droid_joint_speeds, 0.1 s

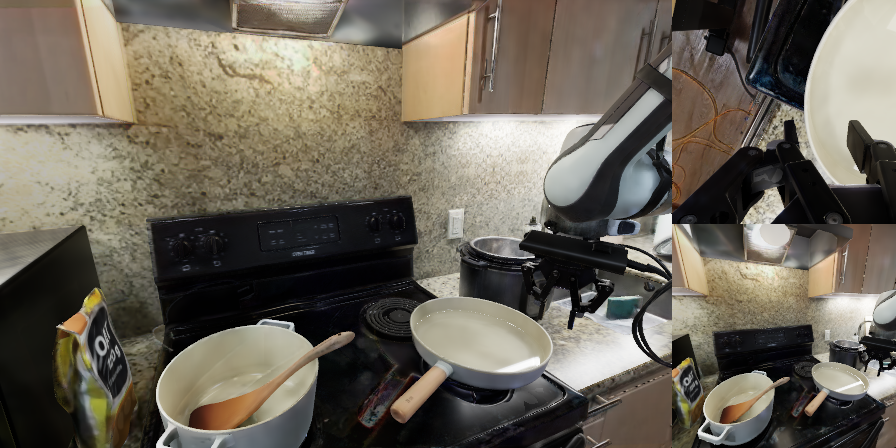R joints -5 -20 -28 -164 -14 149 51, 311 -171 128, 2 0 -100, 94 35 2, 42. Camera 11 438 464, 86 -44 -26, -46 -89 -3

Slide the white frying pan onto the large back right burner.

[0.20, 0.40, -0.21, -0.03, 0.13, 0.43, -0.18, 0.52]
